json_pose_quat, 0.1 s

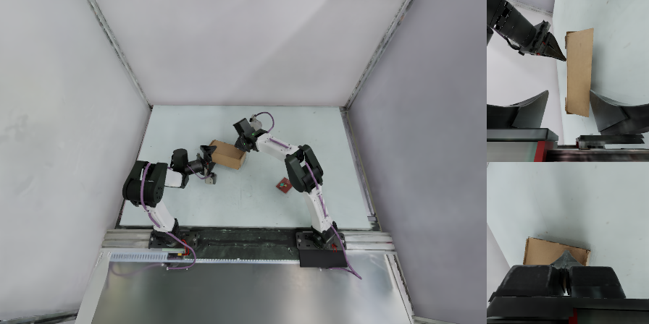R 442 40 69, 59 21 -78, -26 -87 -42, 0. L 374 156 84, 47 -83 -28, -36 11 -93, 88. Camera -179 2 985, 50 2 -87, 1 -100 -1
{"right": {"position": [0.442, 0.040, 0.069], "rotation": [0.170, -0.924, 0.192, -0.282], "gripper": 0.000}, "left": {"position": [0.374, 0.156, 0.084], "rotation": [0.074, -0.306, 0.740, -0.595], "gripper": 0.088}}

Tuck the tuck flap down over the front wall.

{"right": {"position": [0.430, 0.043, 0.067], "rotation": [0.168, -0.929, 0.186, -0.273]}, "left": {"position": [0.372, 0.155, 0.088], "rotation": [0.079, -0.301, 0.737, -0.600]}}
